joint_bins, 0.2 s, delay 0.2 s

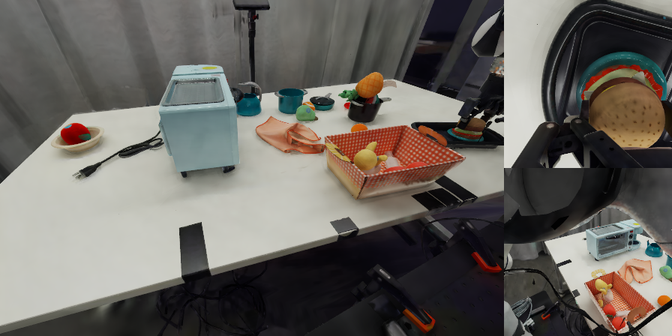R joints -43 42 -11 -93 12 134 -43, 423 -547 46, 0 0 -100, 27 96 0, 70. Camera 141 390 382, 73 -31 -61, -41 -91 -2

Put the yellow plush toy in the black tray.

135 102 125 113 123 117 143 230
